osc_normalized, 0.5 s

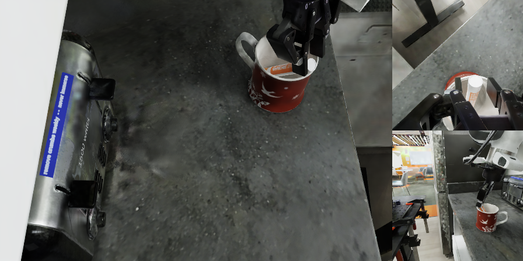R 498 -72 110, -24 19 -95, 62 78 -1, 39. Camera 631 282 558, 3 -46 -89, -100 -7 0

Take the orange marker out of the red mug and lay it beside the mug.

[-0.003, 0.010, 0.003, 0.002, -0.002, -0.005, 0.99]
